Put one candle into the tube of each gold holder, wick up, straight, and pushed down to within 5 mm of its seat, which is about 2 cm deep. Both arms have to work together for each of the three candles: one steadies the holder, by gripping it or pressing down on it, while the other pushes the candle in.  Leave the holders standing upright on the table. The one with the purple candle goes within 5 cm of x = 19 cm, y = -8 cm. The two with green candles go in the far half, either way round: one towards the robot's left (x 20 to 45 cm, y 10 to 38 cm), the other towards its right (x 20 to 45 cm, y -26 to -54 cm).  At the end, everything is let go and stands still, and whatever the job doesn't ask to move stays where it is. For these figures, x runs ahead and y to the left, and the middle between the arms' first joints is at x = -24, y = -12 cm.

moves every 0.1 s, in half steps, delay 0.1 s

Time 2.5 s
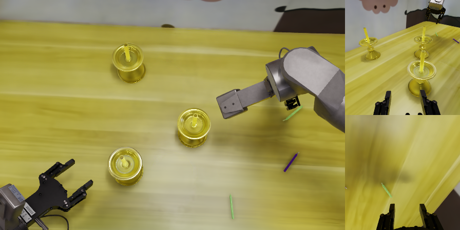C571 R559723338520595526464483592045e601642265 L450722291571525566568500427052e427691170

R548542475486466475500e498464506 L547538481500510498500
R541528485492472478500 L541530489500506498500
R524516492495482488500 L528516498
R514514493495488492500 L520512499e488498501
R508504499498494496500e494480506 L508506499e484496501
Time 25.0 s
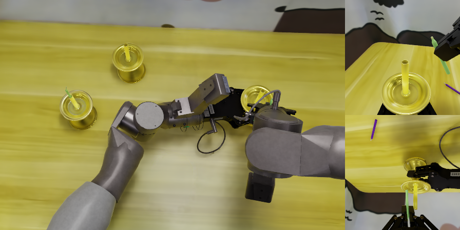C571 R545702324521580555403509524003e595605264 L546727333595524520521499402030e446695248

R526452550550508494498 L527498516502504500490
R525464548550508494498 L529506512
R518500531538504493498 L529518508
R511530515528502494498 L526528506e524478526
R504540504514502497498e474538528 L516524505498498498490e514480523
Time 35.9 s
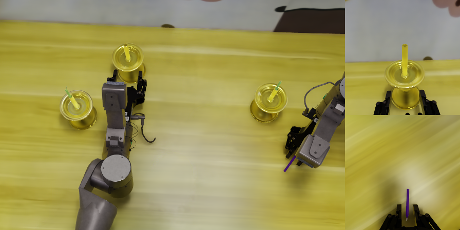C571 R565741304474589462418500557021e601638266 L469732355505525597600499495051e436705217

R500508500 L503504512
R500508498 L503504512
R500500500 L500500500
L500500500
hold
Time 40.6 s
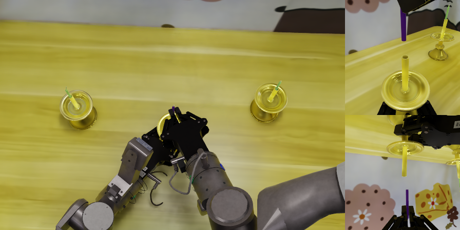C571 R496697318468546583407500464003e583619274 L498733319560525576579499439030e413698204

R500516498502498500498e502520504 L500510498500502500490
R500506500e506516502 L500510498
R504506502 L500508498
L500508498
L498508498
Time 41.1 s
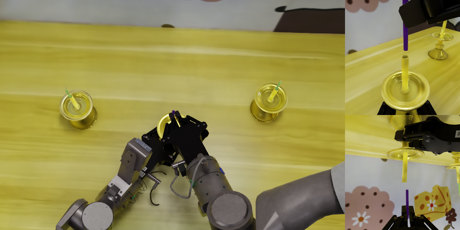C571 R496699317467546583407500463003e582622274 L498733319560524576579499438030e413698204

L498508496
L498508498
L498508498
L498508498
L498508498
R502506504 L498508498
R507512508 L498508498
R506512506 L498508498
R504508502 L498508498
R500504498 L498508498
R500504498 L498508498
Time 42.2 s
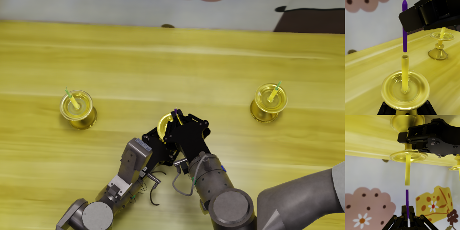C571 R497700318467545583407500463003e583623274 L498733319560524576578499438030e413698204

R500504500e506516500 L498508498
R500506500e506518500 L498508498
R502506500 L498508498
L498508498
L498508498
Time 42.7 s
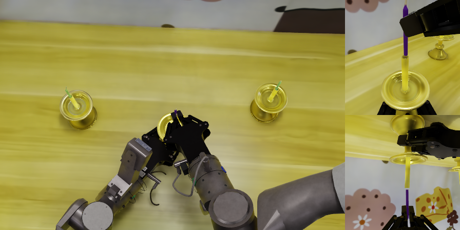C571 R497702318467546583407500463003e584625274 L498733319560524576578499438030e413698204

L498508498
L498508498
L498508498
L498508498
L498508498
L498508498
R500502500 L498508498
R500504500 L498508498
R500506500 L498508498
R500508500 L498508498
R498508500 L498508498
R498508498e504516500 L498508496
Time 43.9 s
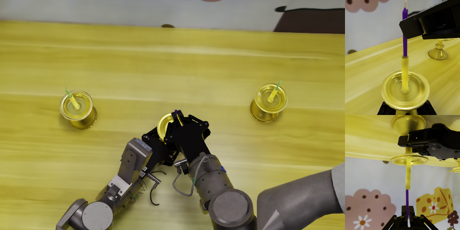C571 R497702319467545583407500463003e584626274 L498733319560524576578499438030e413698204

R498508498e506518500 L498508498
R500510498 L498508498
R500512500 L498508498
R500514500 L498508498
R500516498 L498508498
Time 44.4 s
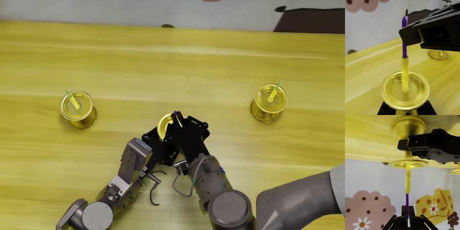C571 R497704319467545583407500463003e584629275 L498733319560524576578499438030e413698204

R500516498 L498508496
R500514498 L498508496
R500512498e504520500 L498508498
R500510498e506522498 L498508498
R500508500 L498508498
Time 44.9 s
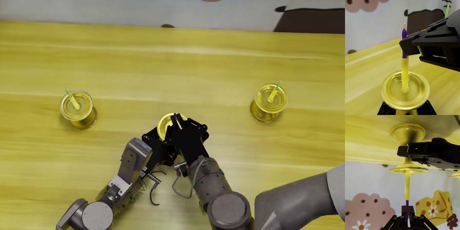C571 R496707319467545583407500463003e584631275 L498733319560524576578499438030e413698204

R500508500 L498508496
R500500500 L498508496
L498508498
L498508498
L498508496
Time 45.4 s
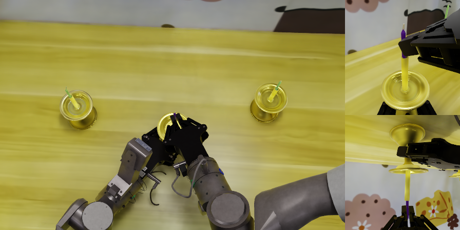C571 R496707319467545583407500463003e585632274 L498733319560524576578499438030e413698204

L498508496
R500500498500500500522 L500506498498500500523
R500500498500500500522 L500504498500500500523
R500500498500500500516 L498500496500500500517
R500498496 L498494496
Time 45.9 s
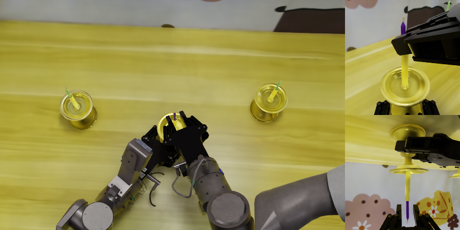C571 R496707319467545583407500463022e585632274 L498735319560525576578499438049e412697204

R503496490 L487494485
R505492486500498502500e516506495 L478494473
R512482469498496502500e531498488 L459492453
R519476455496494500500 L447486436
R522466446494492500500 L452470441
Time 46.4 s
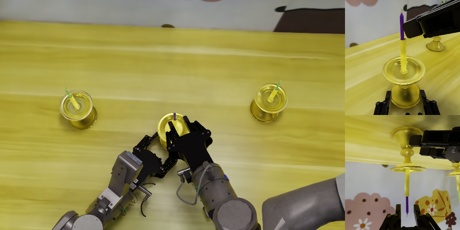C571 R498705314465546582408499461023e589632273 L492735311560525576578500438051e407694198

R527462450494494500500 L463458453504500498500
R519470463 L476456472504500496500
R512480473498496502500e529498484 L487470483
R505492488e521506488 L496480494e499494486
R502496496 L498486500e505500490
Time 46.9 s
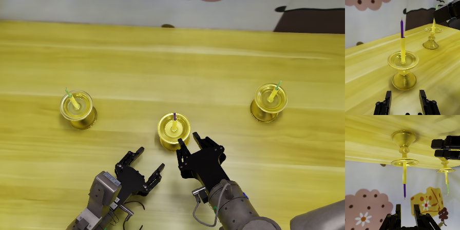C571 R503699304462549578410497457023e597627269 L485730302561525576578499438051e399686191

L500490502
L500488504
L502488502
L502488502
L502492502
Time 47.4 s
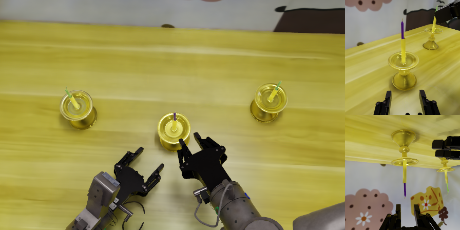C571 R503698304461549578410497457023e598627268 L485729302561524576578499438051e399686190

L500494502
hold
hold
hold
hold
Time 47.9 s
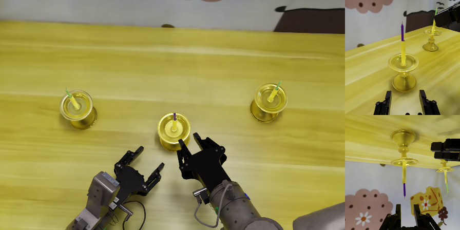C571 R503698304461549578410497457023e598628268 L485728302561524576578499438051e400686190

hold
hold
hold
hold
hold
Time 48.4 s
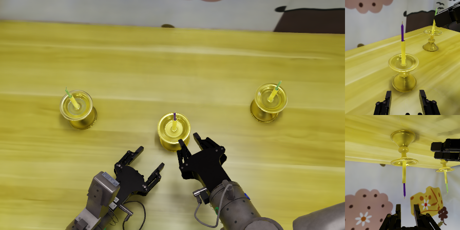C571 R503698304461549578410497457023e598628268 L485728302561524576578499438051e400686190

hold
hold
hold
hold
hold
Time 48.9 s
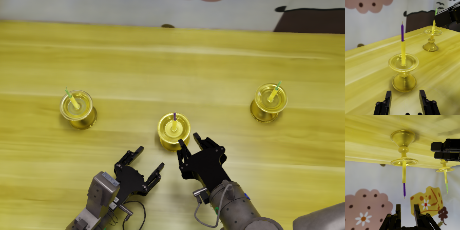C571 R503698304461549578410497457023e598628268 L485728302561524576578499438051e400686190

done
